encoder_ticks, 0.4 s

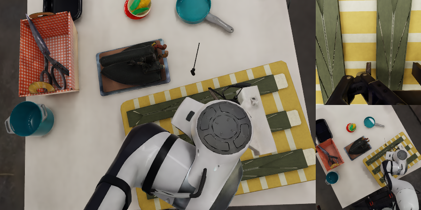R joints -33 11 7 -133 -1 144 -130, 468 -232 110, 1 0 -100, -97 -25 -1, 69. Camera 441 -209 784, 16 18 -97, 3 -98 -18
1668,2175,2126,537,2038,3686,568,69

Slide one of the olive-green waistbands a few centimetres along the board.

1670,2184,2125,545,2026,3686,578,69
